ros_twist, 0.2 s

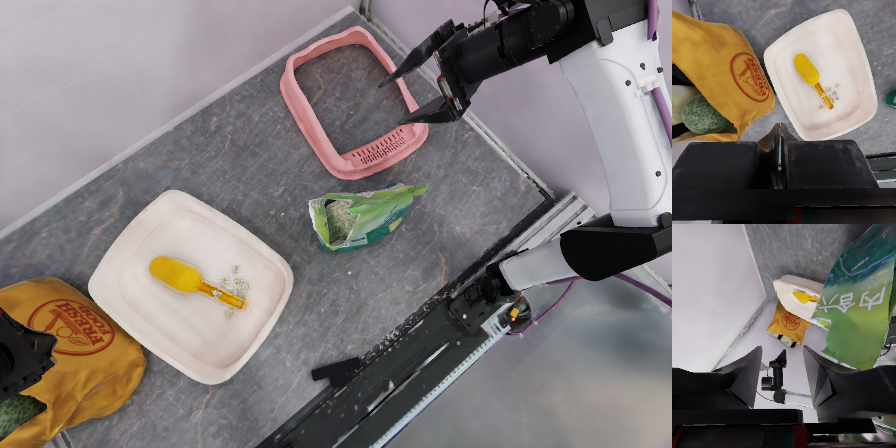R 335 -263 352, 50 48 -72, -82 0 -57, 55. L 362 296 329, 58 -5 -81, -13 -99 -3, 0. Camera 147 -2 801, 21 -16 -96, -62 -78 0

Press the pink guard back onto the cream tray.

right_twist: {linear: {x: 0.084, y: -0.072, z: -0.085}, angular: {x: -0.63, y: -0.24, z: 0.29}}
right_gripper: {position: 0.056}
left_twist: {linear: {x: 0.000, y: 0.000, z: 0.000}, angular: {x: 0.00, y: 0.00, z: 0.00}}
left_gripper: {position: 0.000}
